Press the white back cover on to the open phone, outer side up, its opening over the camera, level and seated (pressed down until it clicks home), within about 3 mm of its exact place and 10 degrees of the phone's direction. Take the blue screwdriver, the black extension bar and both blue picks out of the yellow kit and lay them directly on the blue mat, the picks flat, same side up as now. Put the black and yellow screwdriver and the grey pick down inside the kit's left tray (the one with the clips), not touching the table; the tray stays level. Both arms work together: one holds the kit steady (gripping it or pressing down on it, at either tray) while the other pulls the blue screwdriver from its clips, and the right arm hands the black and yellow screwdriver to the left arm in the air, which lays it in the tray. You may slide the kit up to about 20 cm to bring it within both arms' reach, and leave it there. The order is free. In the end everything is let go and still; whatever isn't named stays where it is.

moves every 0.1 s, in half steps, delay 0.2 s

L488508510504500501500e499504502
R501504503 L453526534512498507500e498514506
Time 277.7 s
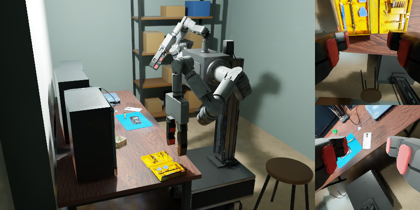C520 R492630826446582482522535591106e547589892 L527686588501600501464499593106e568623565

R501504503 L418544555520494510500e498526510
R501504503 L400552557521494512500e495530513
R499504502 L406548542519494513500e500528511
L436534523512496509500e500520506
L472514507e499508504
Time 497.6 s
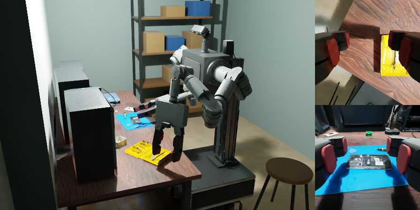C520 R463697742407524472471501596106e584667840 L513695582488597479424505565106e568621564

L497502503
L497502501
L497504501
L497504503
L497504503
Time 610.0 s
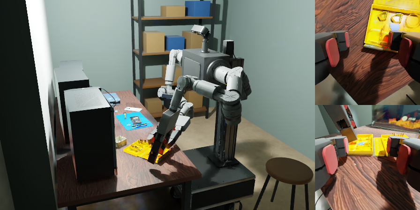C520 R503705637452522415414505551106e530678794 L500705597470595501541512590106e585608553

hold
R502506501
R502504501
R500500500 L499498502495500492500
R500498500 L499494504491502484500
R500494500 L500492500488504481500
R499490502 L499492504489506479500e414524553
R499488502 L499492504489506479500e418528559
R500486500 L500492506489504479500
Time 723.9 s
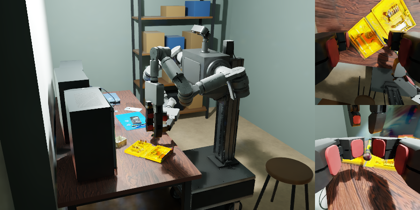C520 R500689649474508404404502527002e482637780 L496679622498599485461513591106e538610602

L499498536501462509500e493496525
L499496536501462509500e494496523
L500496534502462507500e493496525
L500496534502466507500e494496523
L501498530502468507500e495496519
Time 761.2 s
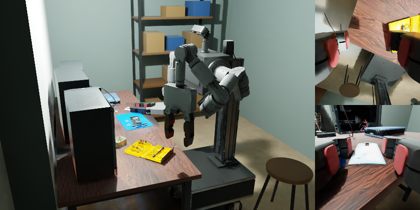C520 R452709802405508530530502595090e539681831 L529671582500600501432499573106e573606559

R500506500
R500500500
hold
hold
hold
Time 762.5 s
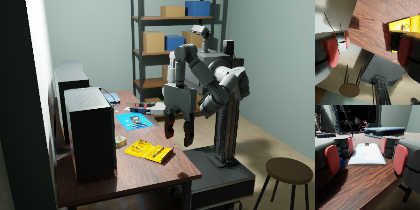C520 R452709802405507530530502595081e539681831 L529671582500600501432499573106e573606559

R500504500501500498493
R500504500500500500493
R500502500500500500493
R500504500501500498495
R500504500501500498493
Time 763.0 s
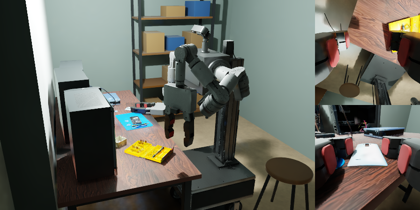C520 R451710802405506531531502595061e539681830 L529671582500600501432499573106e573606559

R500502500500500500493
R502504501500500500495
R502504501501500498495
R501502498501500498507
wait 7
R500500500
R500498500
R500494500
R500490500500500500507
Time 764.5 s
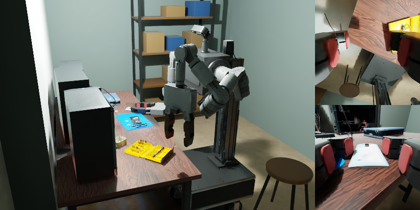C520 R452710802405507531531502595057e539681830 L529671582500600501432499573106e573606559

R499486502
R500482500
R500482500
R500482500
R500490500
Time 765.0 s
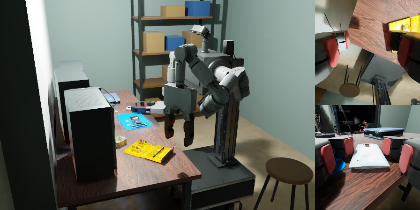C520 R452707802405508531531501595056e539681831 L529671582500600501432499573106e573606559

hold
hold
hold
R497496497500488500500
R493494491501474498507
R490490488501466498500
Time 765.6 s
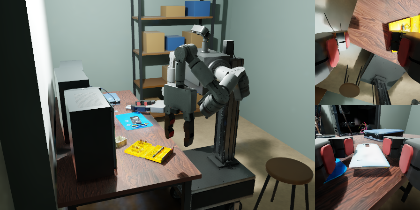C520 R452705802405508531531501595056e538681831 L529671582500600501432499573106e573606559

R488490487500464500500
R488490487500464500500
R488490485501464498500
R492490482503464499500
R498492478502462501500
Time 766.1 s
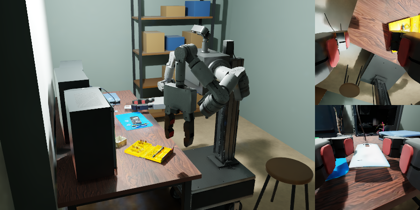C520 R449703798400509499499501600055e528671855 L529671582500600501432499573106e573606559

R499496487500478500500
R499498487503484499500
R503496475501476498500
R502496477500476500500
R502496477500476500500
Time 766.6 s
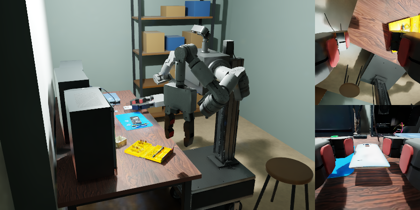C520 R448701793404510473473500596055e518657868 L529671582500600501432499573106e573606559

R503494474501474498500
R504496478503476499500
R503496475502476501500
R503496474500474500500
R503496475501476498500
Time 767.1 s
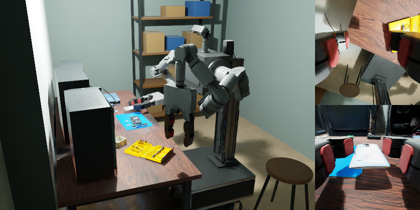C520 R449700786413511452452501588055e510643876 L529671582500600501432499573106e573606559

R503494475501476498500
R503496474500474500500
R502496477502476501500
R503494475502476501500
R503496474501474498500
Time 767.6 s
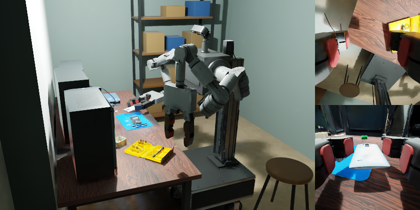C520 R450699779426512433433501574055e505629880 L529671582500600501432499573106e573606559

R503496475501476498500
R503496475502476501500
R503496474502474501500
R505496474500476500500
R503496474500476500500
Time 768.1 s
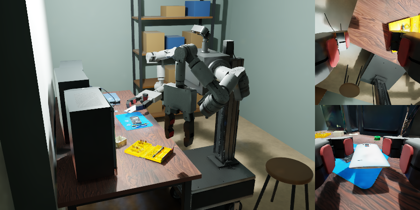C520 R451698772444513418418501557054e503619881 L529671582500600501432499573106e573606559

R506498472501476498500
R508500473502476501500
R506498472502476501500
R506500472500474500507
R506500472500474500500
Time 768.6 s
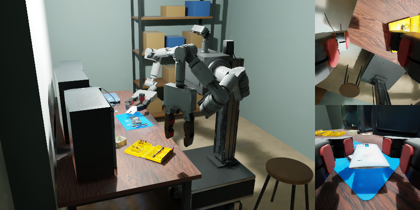C520 R452697765463514408407501538054e499615880 L529671582500600501432499573106e573606559

R504502484502486501500
R507500481500486500500
R507500475500480500500
R508502473500476500500
R507498481500484500500
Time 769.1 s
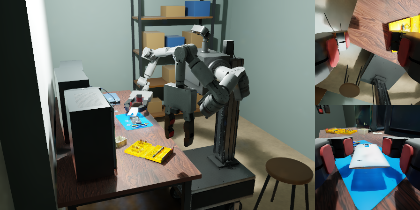C520 R455699760481515403402501520054e493616875 L529671582500600501432499573106e573606559

R504502482502486501500
R504500478500482500500
R508500478500482500500
R510500480500484500500
R505500487500490500500
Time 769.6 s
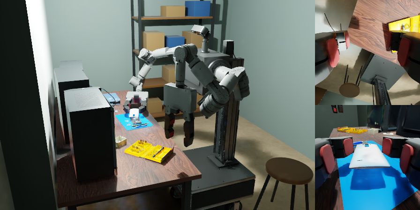C520 R456699754497515401400501503054e486619867 L529671582500600501432499573106e573606559

R505500487500490500500
R505500487500488500500
R503502486500488500500
R505500487500490500500
R504500489500490500500
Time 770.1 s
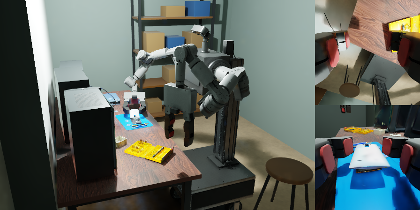C520 R457699751508516402400501492054e481622860 L529671582500600501432499573106e573606559

R504500489501490498500
R504500489501492498500
R503500493500494500500
R503500493500494500500
R503500493
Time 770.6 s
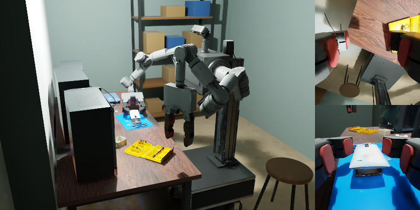C520 R457699748516516403401501484054e478625854 L529671582500600501432499573106e573606559

R502500494500496500500
R500500494500494500500
R502500494
R504500495500496500500
R502502494500496500500
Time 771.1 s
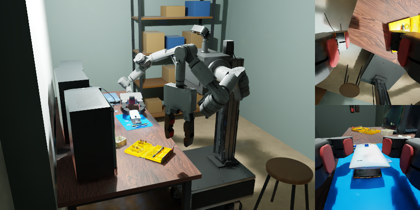C520 R457699746520516403402501480054e476627849 L529671582500600501432499573106e573606559

R502500494500496500500
R502500494500496500500
R502500494500496500500
R504500495501496498500
R501500496500496500500
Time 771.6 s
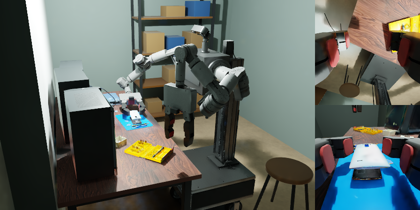C520 R458699745524516404403501476054e475629845 L529671582500600501432499573106e573606559

R501500496500496500500e497520473
R502500494500496500500
R502498494e501516481
Re502512490
Re503512493
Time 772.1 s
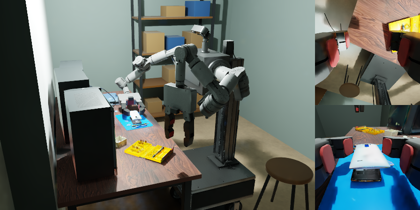C520 R458699744527516405404501473054e474631841 L529671582500600501432499573106e573606559

Re505514493
Re504514495
Re505512493
Re503512493
Re503512493
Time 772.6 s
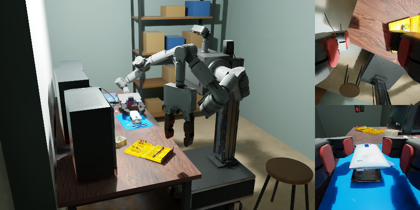C520 R458699744527516405404501473054e474632841 L529671582500600501432499573106e573606559

Re505514493
Re504514495
Re503512493
Re503512493
Re505512493
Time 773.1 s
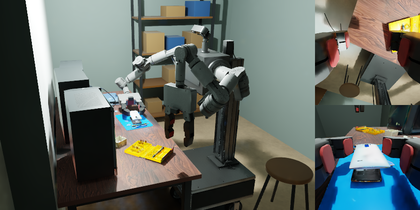C520 R458699744527516405404501473054e474632841 L529671582500600501432499573106e573606559

Re505512493
Re503512493
Re503512493
R501506498e503508499
R501510496500504500500e502504505
R502510494
